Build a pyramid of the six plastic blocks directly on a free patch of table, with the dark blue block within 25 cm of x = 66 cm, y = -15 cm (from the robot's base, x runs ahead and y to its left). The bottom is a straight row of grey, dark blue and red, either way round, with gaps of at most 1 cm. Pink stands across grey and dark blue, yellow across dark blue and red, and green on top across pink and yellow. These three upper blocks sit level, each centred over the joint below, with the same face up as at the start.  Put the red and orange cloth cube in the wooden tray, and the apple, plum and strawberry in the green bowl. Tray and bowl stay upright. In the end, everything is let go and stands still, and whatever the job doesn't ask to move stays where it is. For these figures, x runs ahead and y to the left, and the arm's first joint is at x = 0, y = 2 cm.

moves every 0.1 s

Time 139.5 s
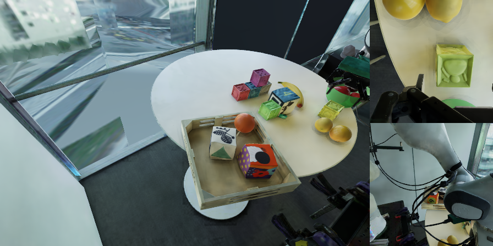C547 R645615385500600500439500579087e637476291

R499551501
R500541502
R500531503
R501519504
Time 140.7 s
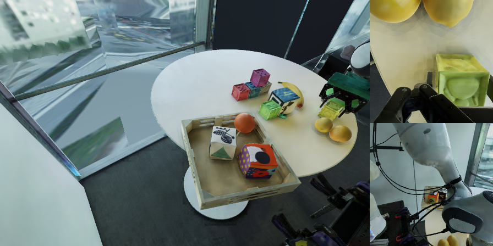C547 R645627385500600500439500579062e638482299

R502503502499500499460
R501502500499500500460
R501494499499500500460
R501487498499501500460
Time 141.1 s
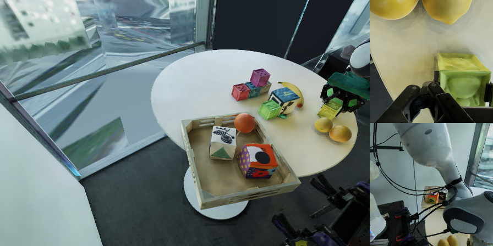C547 R645627386500600500438500579050e638482299

R500471499499501500460
R499455498
R493446499499504500490
R487443499500507500490
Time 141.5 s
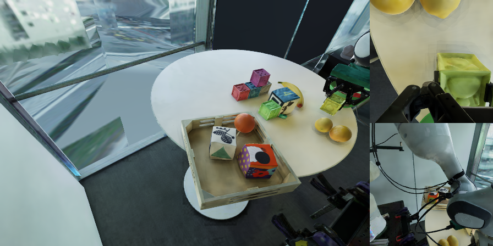C547 R645619388501600500439500580050e637479296

R476441500500509500490
R467442502499511500490
R462442504499511501490
R461442506499512501490
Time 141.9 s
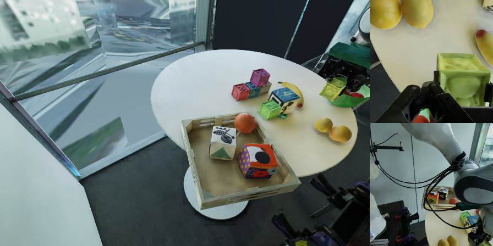C547 R637603391501600500447500585050e634475289

R473458502499509501490
R484473497499506501490
R493487493499504501490
R498495492499503501490
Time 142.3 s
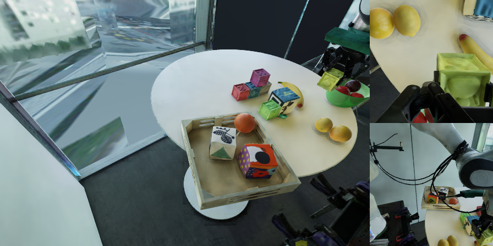C547 R632596393501600501451500587050e632473287

R498496492499503501490
R498496492
R498496493
R498495494
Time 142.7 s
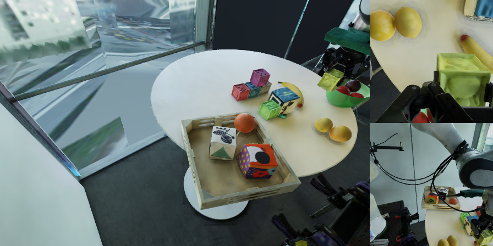C547 R632596392501600500452501588050e632473286

R498496495
R498497496
R499498497
hold
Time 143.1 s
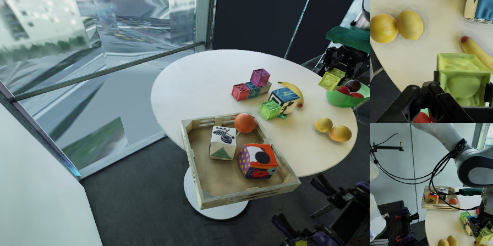C547 R631595391501600500453501588050e632472285

hold
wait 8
R496500506e499502505
R484499516e496507512
R466496531500502500490e491513523
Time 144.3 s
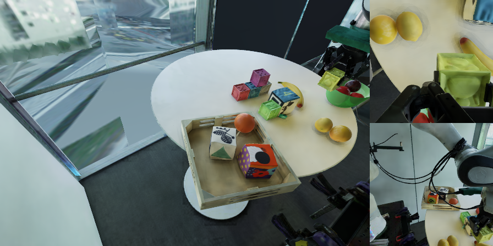C547 R630594392500600500453500588050e631473286

R444495547499504500490e484522535
R422496558499506500490e476531546
R405499563499507500490e468540554
R395503562498508500490e462548556
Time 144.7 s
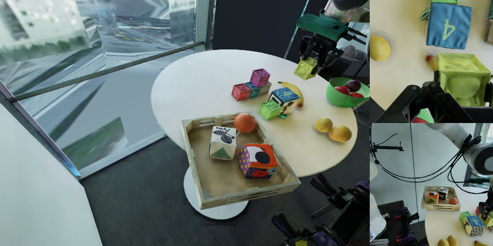C547 R607590405499600501457499590050e626478294

R393506555498509499490e457553554
R397508547498509499490e456555549
R408509538499508498490e458553541
R426509529499507498490e463548533
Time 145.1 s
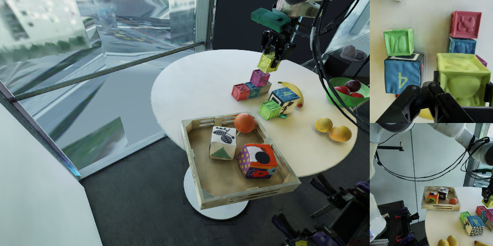C547 R576590415498600500463499593050e615489304

R450509522499506497490e472538524
R475507517500504497490e482528517
R492506514500503497490
R501505511500502497490
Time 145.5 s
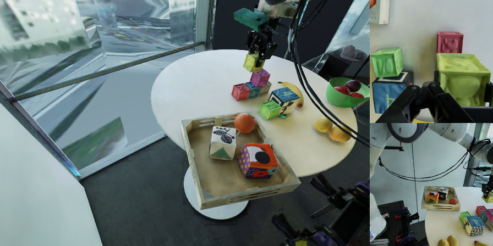C547 R566591418498600499466500594050e610496309

R503504508500502497490
R502504506500501497490
R502504505500501497490
R501504504
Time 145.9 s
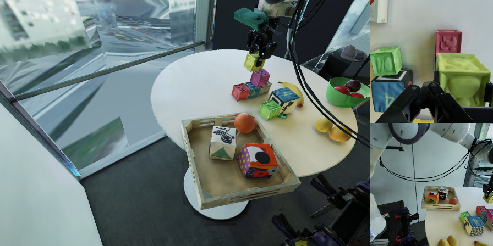C547 R566591419498600499467501595050e610497309

R500504503
R500502502
hold
hold
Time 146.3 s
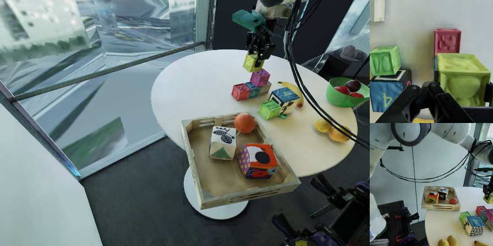C547 R566592420500600499467501595050e609498310

hold
R501499499
hold
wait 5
R500515498
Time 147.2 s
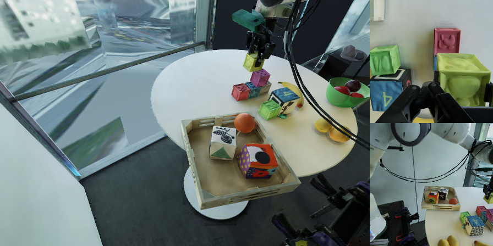C547 R566592420501600499468501595050e608499310

R500530498
R500529499
R499537502
R498542503
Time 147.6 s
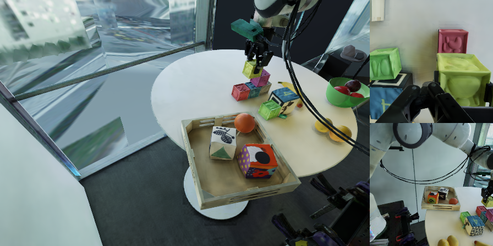C547 R567601419501600498467503595050e608501311

R498547504
R498538504
R500529505
R502519506
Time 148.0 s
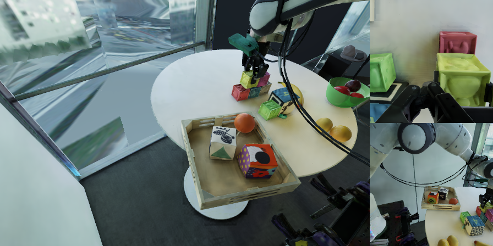C547 R567612418501600497467503594050e607504314

R502510506
R501505505
R500502505
R500502504
R500502504
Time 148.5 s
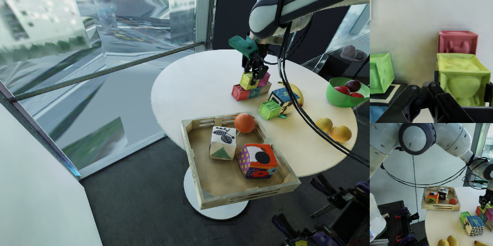C547 R567613419501600498467503595050e607505314

R500502504
R501502503502500501537
R501503502501500500537
R501502500500500500537
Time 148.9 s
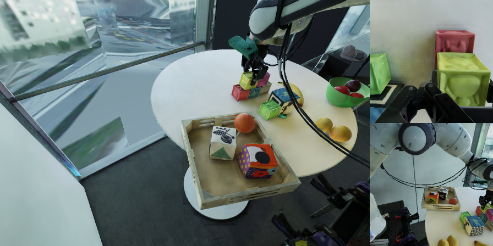C547 R567614420501600499467501595060e607505314

R501500500500500500531
R500479500500500500522
R500459500500500500514
R502446496500500500505
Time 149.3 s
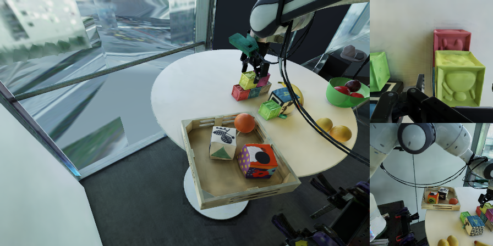C547 R567610421500600501467499595087e608503313

R504440490
R509439478
R514442467
R513460468497500500500
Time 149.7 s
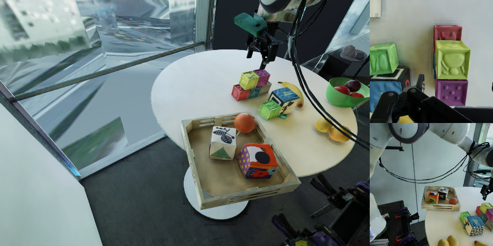C547 R568593419501600502468498595087e609496308

R510476473497500500500
R506490480497500500500
R502498485497499500500
R501500488497499500500
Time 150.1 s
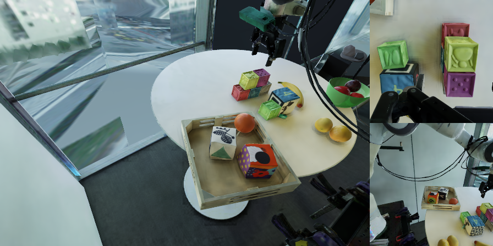C547 R571589415501600501468499595087e611491305

R500499491
R499497493
R498495494
R498495496
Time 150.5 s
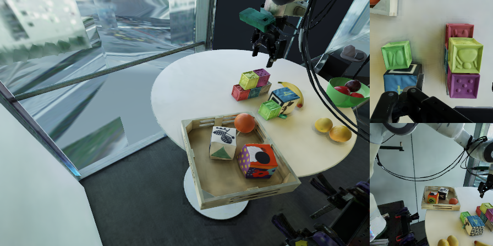C547 R571589414501600500468500595087e611490304

R499497498
hold
hold
R500502501
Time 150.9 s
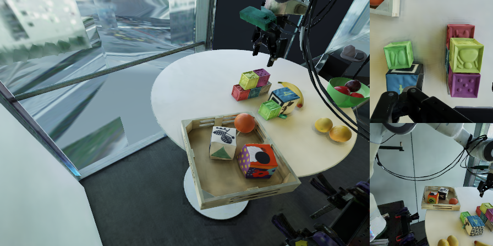C547 R571588413501600500467501595087e611489304

R499502501
R499501501
R498501501
R499501501
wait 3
R501504499e500499500
R505513491500499500500e502495496
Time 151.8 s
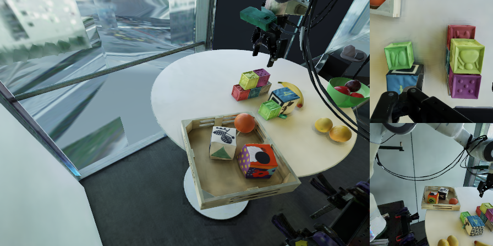C547 R571589412501600499467501594087e612489304

R511524480500497500500e505489490
R517535467501495501500e507481483
R523540453501494501500e510474476
R528540442501494500500e512470470
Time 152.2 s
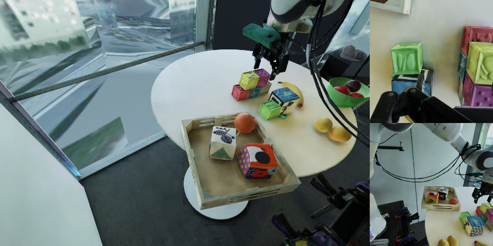C547 R574601405501600498463502593087e613487302

R531535437502494500500e512469467
R529526441502495500500e511470467
R523514453502496500500e509475472
R515503471503498500500e507482478
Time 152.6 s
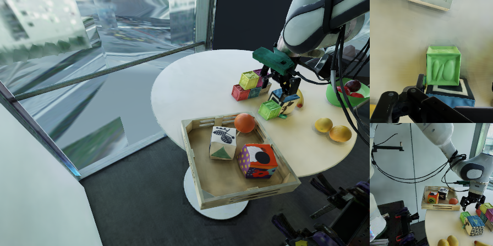C547 R581611389501600497458503591087e615481296

R509495486503499500500
R506492495
R504493499
R503494501
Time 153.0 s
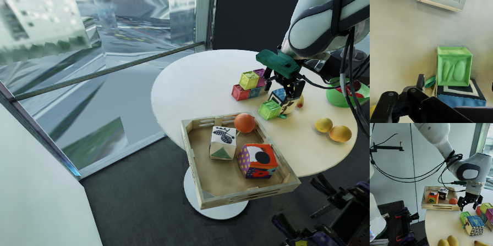C547 R582611386501600498458502591087e616479294

R503495502
R503496501
R503497501
R502498501
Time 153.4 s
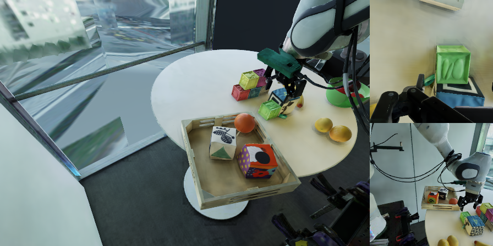C547 R583610387500600499458501591087e616479293

hold
hold
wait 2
R500516501
R500531501500501500500
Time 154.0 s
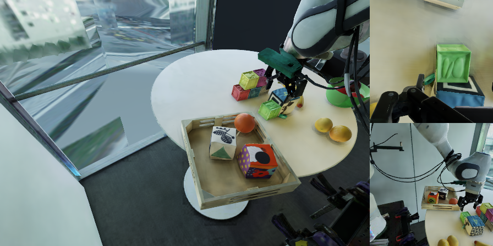C547 R583610387500600500458500591087e616479293

R500535502
R499542503
R498543504
R497536505
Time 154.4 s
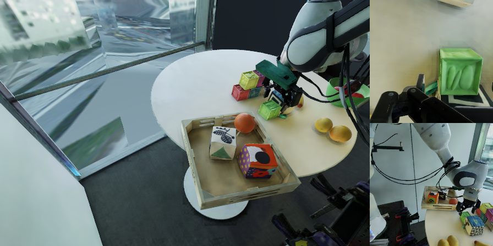C547 R584621386500600500458500591087e615482297

R497528505
R497517506
R497509507
R497505507
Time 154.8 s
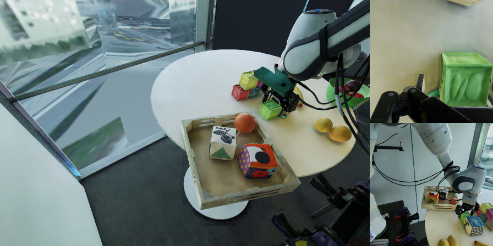C547 R584625386500600500458500591087e614484299

R496504507
R497505506500501499460
R497505504500501499460
R498504501499501499460
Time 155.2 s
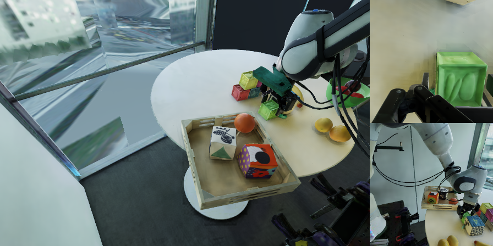C547 R583626387500600500458500591071e614485300

R499502500499501500460
R500500499499501500460
R501499499500501500460
R501492498500501500460
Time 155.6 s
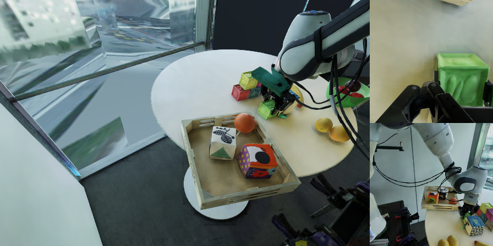C547 R583627388500600500458500591050e613486301

R501485498500500500460
R501465497500500500460
R501446497
R501431496499501500490
